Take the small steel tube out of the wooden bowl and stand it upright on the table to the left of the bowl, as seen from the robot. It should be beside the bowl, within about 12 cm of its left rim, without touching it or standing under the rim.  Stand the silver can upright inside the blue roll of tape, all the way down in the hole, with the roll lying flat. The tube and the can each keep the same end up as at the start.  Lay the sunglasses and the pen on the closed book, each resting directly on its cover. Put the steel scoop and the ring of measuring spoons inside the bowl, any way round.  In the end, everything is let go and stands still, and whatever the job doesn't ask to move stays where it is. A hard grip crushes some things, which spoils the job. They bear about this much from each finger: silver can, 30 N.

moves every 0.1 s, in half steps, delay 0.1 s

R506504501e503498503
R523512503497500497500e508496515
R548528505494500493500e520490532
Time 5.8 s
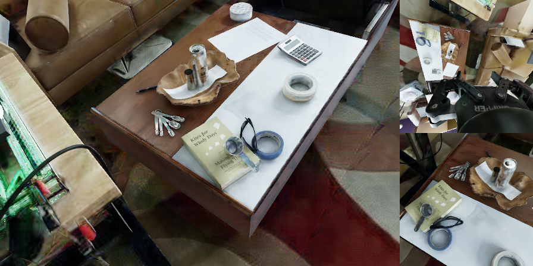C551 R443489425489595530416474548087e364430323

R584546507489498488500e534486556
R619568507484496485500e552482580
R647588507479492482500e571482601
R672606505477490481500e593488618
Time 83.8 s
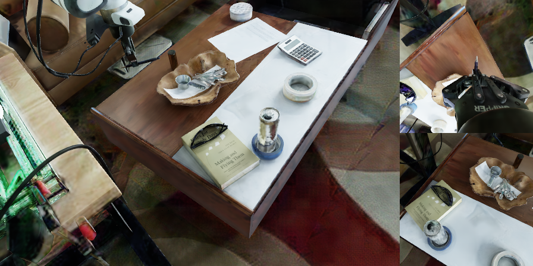C551 R427650451501600500472501596008e400485414

R570508414
R593508388
R602506374
R603504369
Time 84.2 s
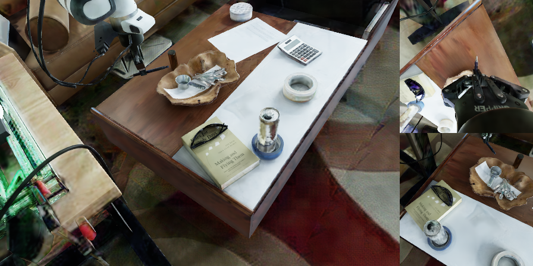C551 R439652435501600498473503596008e411485409

R601502370506498501492
R598500375506498501492
R597498377506496501492
R598498381508496498492
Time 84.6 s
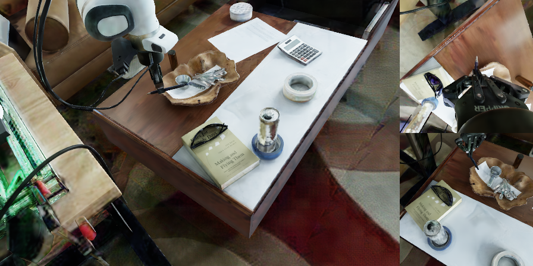C551 R456653413499600497473503596008e428485397

R598500383508498498492
R598500383508498498492
R600502382507498496492
R602504384507498496492
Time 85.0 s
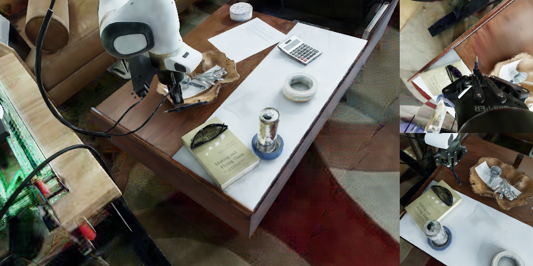C551 R472653391499600498473502596008e441485381

R607506385505498497492
R607512387505498497492
R604520390
R584540413
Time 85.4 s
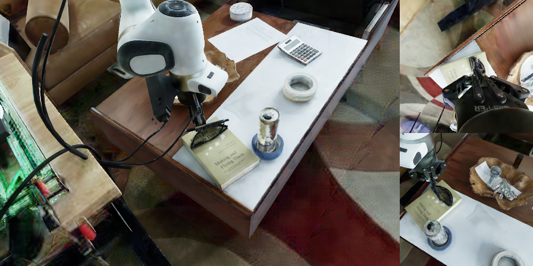C551 R487653371500600499474501597008e449486366

R569560435
R547580464
R532594486
R521584503
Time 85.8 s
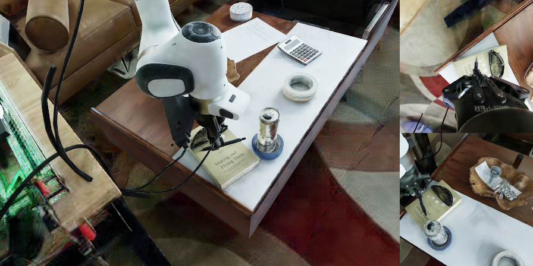C551 R494659361500600499474500597008e453492358

R516570509
R515552511
R517540510
R517528510
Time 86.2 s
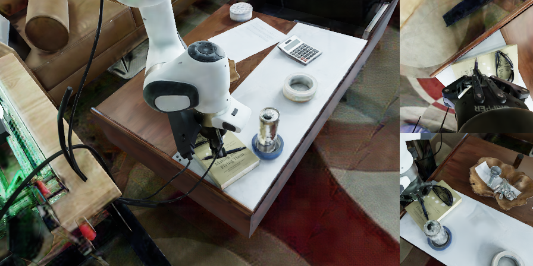C551 R495667360499600499474500596008e455500357

R515520511
R512514509
R511512510
R508512508501496498520
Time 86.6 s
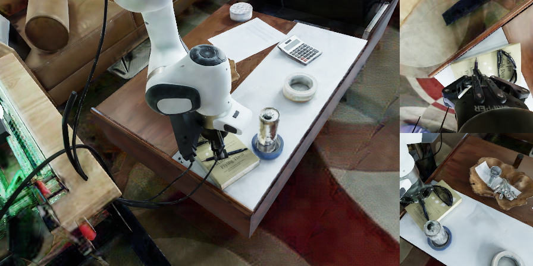C551 R495668361499600499473500596008e455502357

R506510507501498498520
R505508505502500500519
R503504503502502500509
R503502503
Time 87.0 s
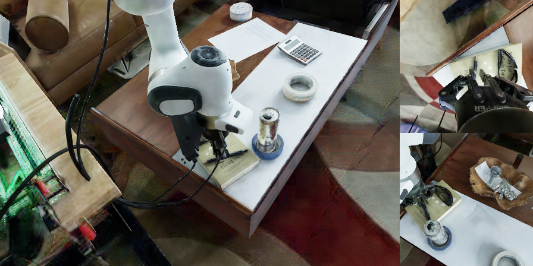C551 R496670362500600500471500596028e455503357

hold
hold
hold
hold
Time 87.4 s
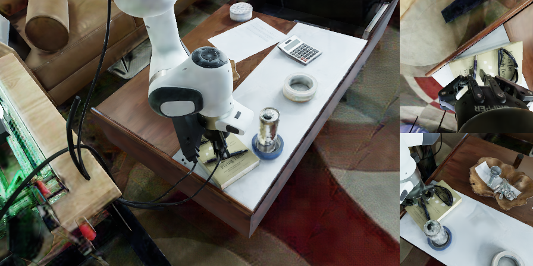C551 R496670362500600500472500596028e455503357

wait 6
R500482498
R500466498
R498430499
R493394497
R476354495
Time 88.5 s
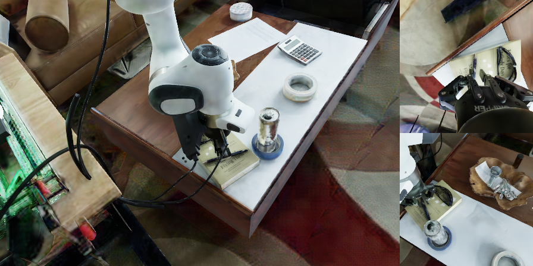C551 R498666362501600501472500596028e455498356

R459328493
R440326491
R426334491
R426366491
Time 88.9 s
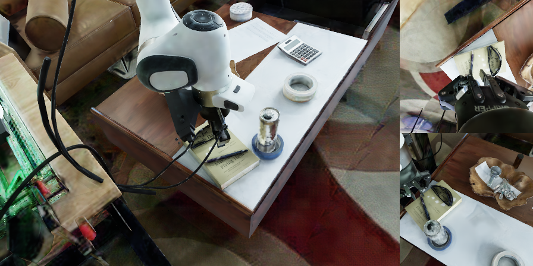C551 R496646362502600501472500596028e451482356

R430392492
R445428494
R460456497
R471472499
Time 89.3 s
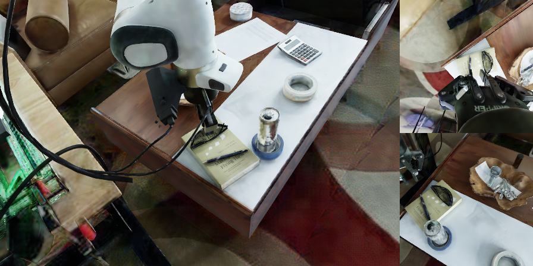C551 R490635361502600501472500596028e446470355

R477482499
R482484500
R484484502
R488484501
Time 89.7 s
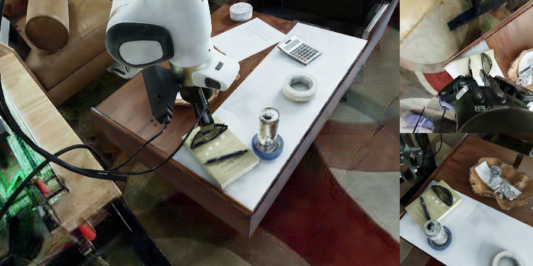C551 R488634361501600501472500596028e445468355

R492486500
R495490497
R499496496
R501500496
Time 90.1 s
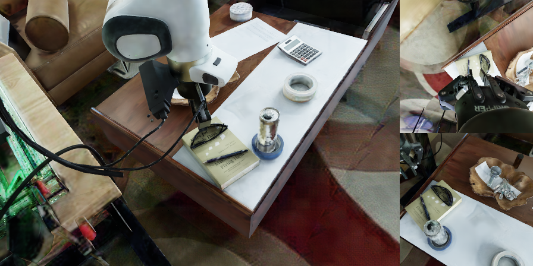C551 R487632361500600501472499596028e444466355

R501504496
R501504498
R502504500
R502504501
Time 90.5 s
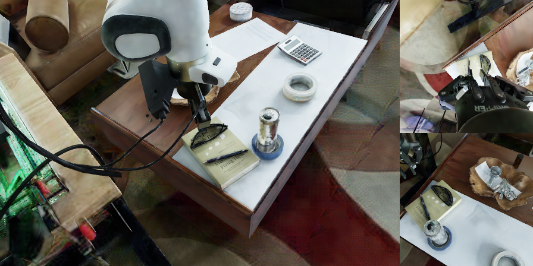C551 R487632361500600500472500596028e443466355

R502504501
R502504500
R502504500
R502504500
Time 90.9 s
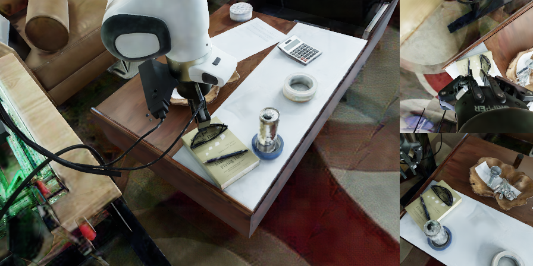C551 R487632361500600500472500596028e443466355

R502504500
R502504500
R502504500
R502504500
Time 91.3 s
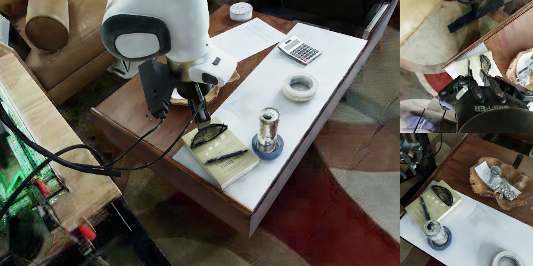C551 R487632361500600500472500596028e443466355

R502504500
R502504500
R502504500
R504504499
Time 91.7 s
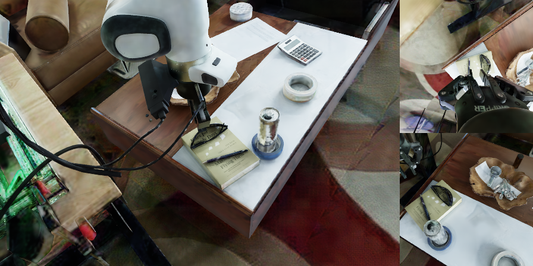C551 R487632361500600500472500596028e444466355

R504502501
R504502501
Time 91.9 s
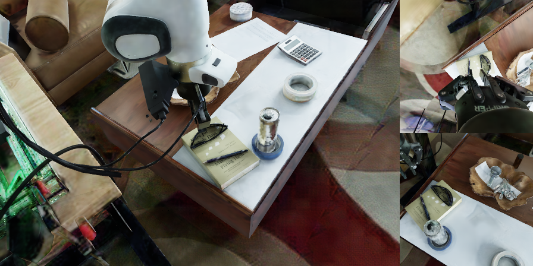C551 R487632361500600500472500596028e444466355

done
